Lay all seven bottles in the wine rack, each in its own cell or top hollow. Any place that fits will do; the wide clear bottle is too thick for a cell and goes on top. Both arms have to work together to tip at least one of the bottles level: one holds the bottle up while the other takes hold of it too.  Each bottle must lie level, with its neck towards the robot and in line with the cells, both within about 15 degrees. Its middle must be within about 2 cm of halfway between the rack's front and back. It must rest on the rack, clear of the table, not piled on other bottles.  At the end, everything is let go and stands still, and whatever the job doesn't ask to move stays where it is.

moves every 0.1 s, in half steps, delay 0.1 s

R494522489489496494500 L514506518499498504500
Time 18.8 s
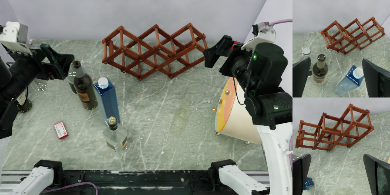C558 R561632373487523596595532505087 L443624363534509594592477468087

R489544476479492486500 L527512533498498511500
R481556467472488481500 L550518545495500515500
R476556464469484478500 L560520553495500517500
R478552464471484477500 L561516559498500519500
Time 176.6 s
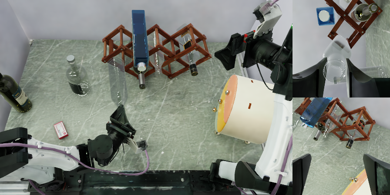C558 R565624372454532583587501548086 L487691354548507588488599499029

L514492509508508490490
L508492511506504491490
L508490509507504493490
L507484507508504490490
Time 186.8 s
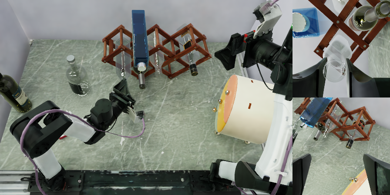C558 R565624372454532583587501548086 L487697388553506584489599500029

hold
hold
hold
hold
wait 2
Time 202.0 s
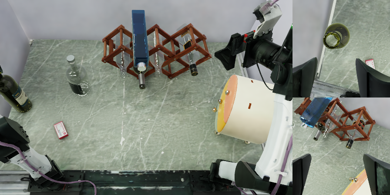C558 R565624372454532583587501548086 L372662373481579558596504527064

L488494502501496494500
L492492500501498494500
L498488498
L502486500
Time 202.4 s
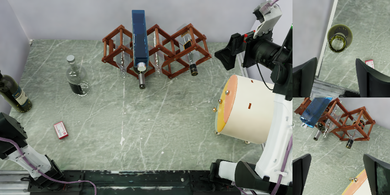C558 R565624372454532583587501548086 L370663374481580557596502529064

L505488497
L504486499
L504486499
L502488500
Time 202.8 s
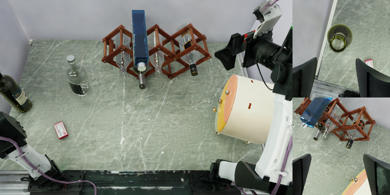C558 R565624372454532583587501548086 L370662374482580557596501529064

L502494500
hold
hold
hold
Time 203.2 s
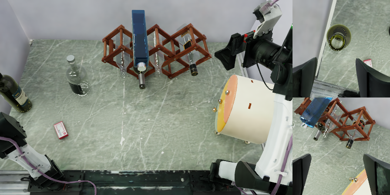C558 R565624372454532583587501548086 L370661374483580558596500529064

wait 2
L496510509500508502500
L495522517500516502500
L493544528500518502500
L491560535500518502500
L490556533500514502500
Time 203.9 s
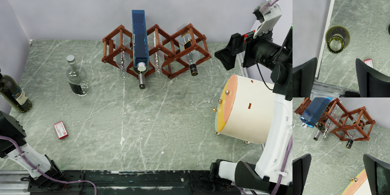C558 R565624372454532583587501548086 L371662375485580558597499526064

L488546533503510505500
L488536533507508507500
L492538530505508505500
L495532525505506505500
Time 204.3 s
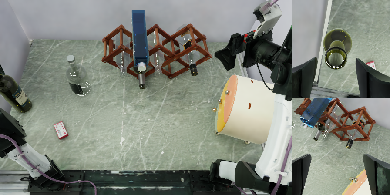C558 R565624372454532583587501548086 L369672378489581557597498522064

L495522524505506507500
L496522521505506507500
L498522519503506505500
L500520518503506505500
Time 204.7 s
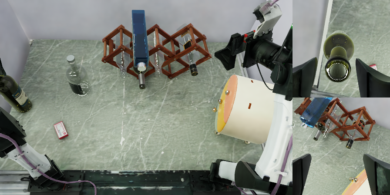C558 R565624372454532583587501548086 L368675380489581558598498522064

L502520518503506505500
L504520518503506505500
L505516513503506504500
L505508513503506504500
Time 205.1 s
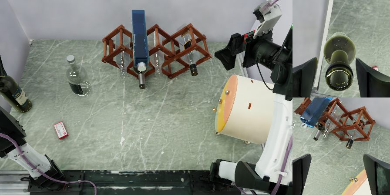C558 R565624372454532583587501548086 L368677380489580558598498522064

L506506511503506505460
L506506511503506504460
L506506511503506504460
L505504507501504504473
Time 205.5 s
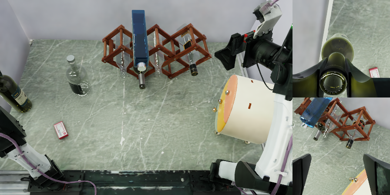C558 R565624372454532583587501548086 L368678381489580559598498521028

L503504505501504504473
L503504504500502502473
L500504502
L498504502
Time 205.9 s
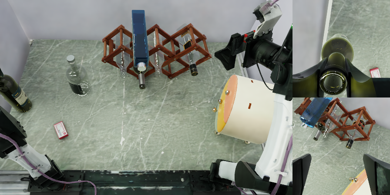C558 R565624372454532583587501548086 L369678382489579560598500519027

L498504502
L498504502
L498504500
L498504500
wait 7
L500480502502500502490
L503456504507502503490
L525432501502512502490
L545408499500520500490
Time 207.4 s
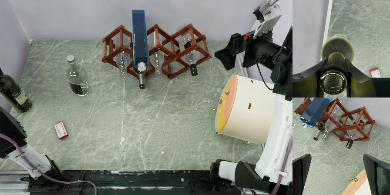C558 R565624372454532583587501548086 L368678382489579560598500519027

L572398492502532502490
L592394480507538505490
L594404471511538504490
L601412464513540505490
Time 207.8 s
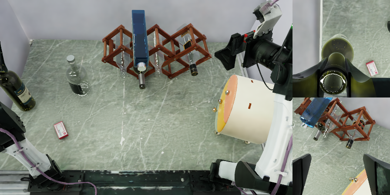C558 R565624372454532583587501548086 L374673384496582557600499509027

L606404460518540509490
L604398461525538511490
L611402462527538511490
L613420461524536509490
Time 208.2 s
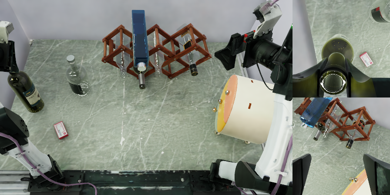C558 R565624372454532583587501548086 L389668382506583556599500489027

L609436462520534506490
L607446466520532506490
L602444471522532506490
L601444474524530507490
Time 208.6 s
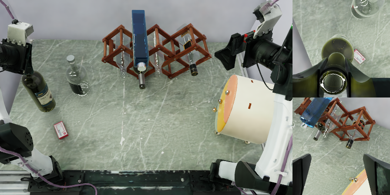C558 R565624372454532583587501548086 L405666378515581556596502472027

L598438480526528507490
L595438485528526507490
L590438490528522507490
L556442495527512505490
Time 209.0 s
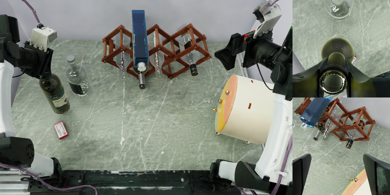C558 R565624372454532583587501548086 L422665375524581554589504454027

L554440495527510503490
L558438496529508502490
L575436497531514502490
L563434498530510498490
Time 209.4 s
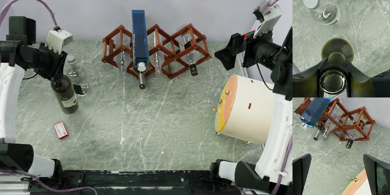C558 R565624372454532583587501548086 L433665374528581552584506445027

L561432498530510496490
L559432500530508496490
L573430500532512498490
L561430500532510496490
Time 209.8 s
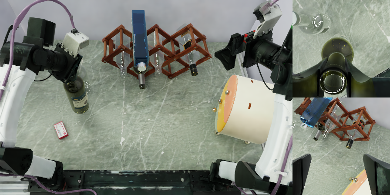C558 R565624372454532583587501548086 L443665373532580551578508439027

L562430502531508492490
L558428507531506492490
L573428506533510493490
L561428508531508492490
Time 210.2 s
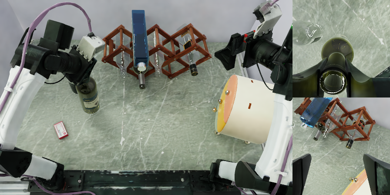C558 R565624372454532583587501548086 L456664371537579549571511430027

L566428511531508490490
L567428517533508489490
L579424517535512491490
L565420518535508489490
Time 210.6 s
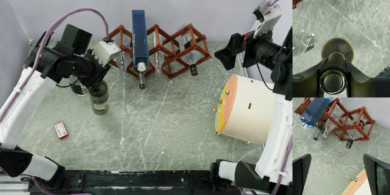C558 R565624372454532583587501548086 L468665368540579546563513423027

L569414517536508485490
L569410517540508484490
L580408515542510485490
L567408517540508484490
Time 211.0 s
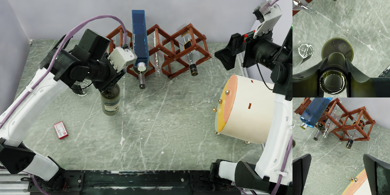C558 R565624372454532583587501548086 L479665366544578544554517418027

L571408518539508482490
L571408520543506481490
L583408516546510483490
L571406518543506481490
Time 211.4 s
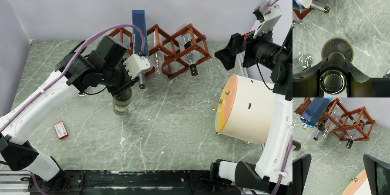C558 R565624372454532583587501548086 L488666364547577543546520414027

L575406520545508481490
L574404522549508480490
L584402520555510481490
L570400523551508480490
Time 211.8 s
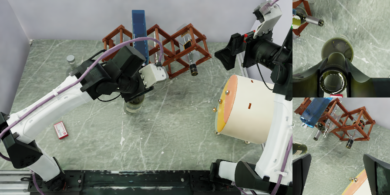C558 R565624372454532583587501548086 L501668360550575544536528411027

L574406522553508477490
L574414522553508479490
L579418519558508482490
L590428513564510483490
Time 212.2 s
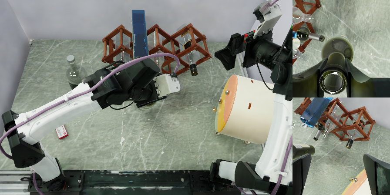C558 R565624372454532583587501548086 L513667357555569547527538412027

L594430512566508481490
L577424519563504477490
L574420522568500474490
L572416524573498469490
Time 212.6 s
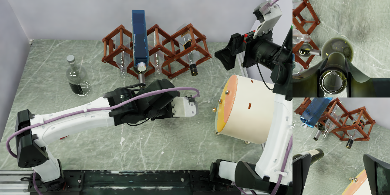C558 R565624372454532583587501548086 L526674351559564549513552416027

L555404530567494468490
L552408526567492468490
L550408527569492466490
L544420528575488467490
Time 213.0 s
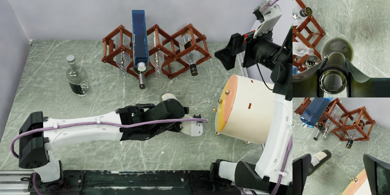C558 R565624372454532583587501548086 L534681347564555555507567426027

L540432525575488467490
L533434530573486467490
L525428536573486467490
L519418545573484467490
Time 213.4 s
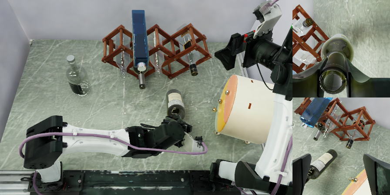C558 R565624372454532583587501548086 L539694345567543561500581442027

L516414550573482467490
L515422554574482471490
L513430556575482477490
L509436557571480480490
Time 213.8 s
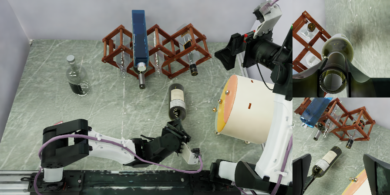C558 R565624372454532583587501548086 L541706347568531567495593463027

L505432558567480480490
L501424555559478480490
L497418547549480478490
L495410544540480476490
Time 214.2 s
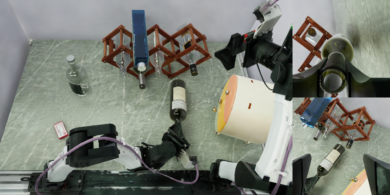C558 R565624372454532583587501548086 L543716350568522570487597482027

L492406542533480473490
L494406540529480474490
L495408538525480475490
L495412536524480475490
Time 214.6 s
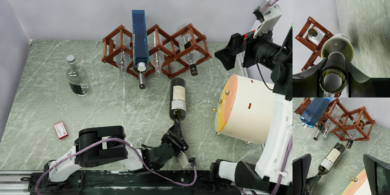C558 R565624372454532583587501548086 L543720351567518572484598491027

L497412535522482475490
L497410535522482475490
L499412535522482475490
L499414535520482476490
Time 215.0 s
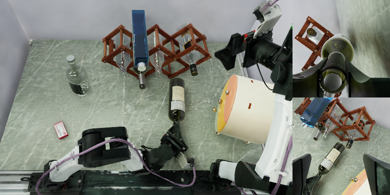C558 R565624372454532583587501548086 L542722352566517573482598493027

L499410535519482474490
L500408533517484474490
L500406533517484472490
L500406533517484474490
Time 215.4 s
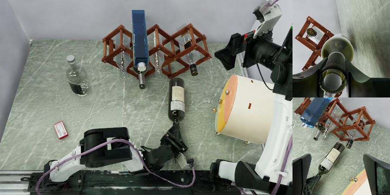C558 R565624372454532583587501548086 L542723352566516573482598494027

L500406533515484475490
L500406533515484475490
L502406530515484473490
L505410524513488473490
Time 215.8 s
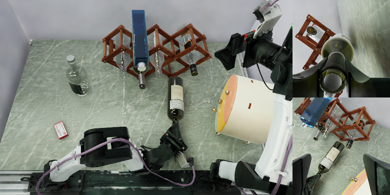C558 R565624372454532583587501548086 L542723353565516575482598495027

L509422513511492475490
L508444500507498482490
L507464495504504489490
L509478492501506494490
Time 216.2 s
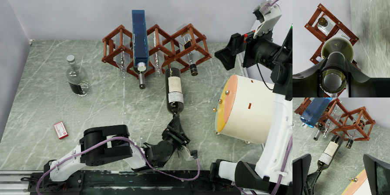C558 R565624372454532583587501548086 L541714357559505580491600500027

L509486492499506496490
L509494492498506498490
L507502493498506500490
L505508495498506502490
